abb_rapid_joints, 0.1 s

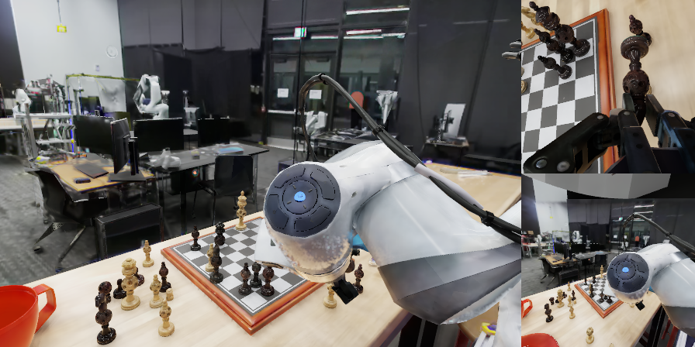R joints 16 -33 30 -167 -35 117 -13, 292 57 112, 30 -69 -66, -88 6 -47, 14. Camera 38 477 419, 71 -66 -25, -67 -74 4
MoveAbsJ [16.3,-33.1,29.7,-166.5,-34.8,117.3,-12.8], vmax, fine, tool0;
g_MoveTo 14.5;

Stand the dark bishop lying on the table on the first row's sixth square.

MoveAbsJ [12.7,-33.5,29.4,-165.7,-34.7,118.5,-1.0], vmax, fine, tool0;
g_MoveTo 0.0;
